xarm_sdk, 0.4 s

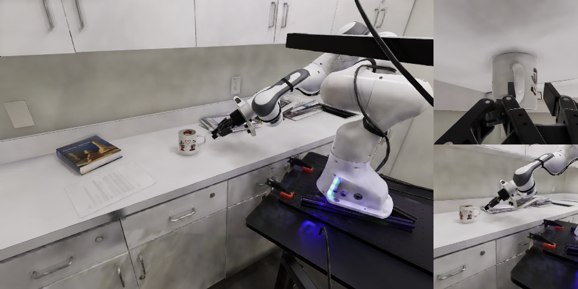R 572 -16 92, 59 55 -60, -68 73 0, 39. Camera -49 747 555, 55 -69 -47, -78 -62 0
arm.set_servo_cartesian([571.8, -15.9, 91.6, 179.5, 53.3, -137.6])
arm.set_gripper_position(381)

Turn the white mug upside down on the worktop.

arm.set_servo_cartesian([577.0, -16.7, 89.1, 179.8, 53.9, -138.3])
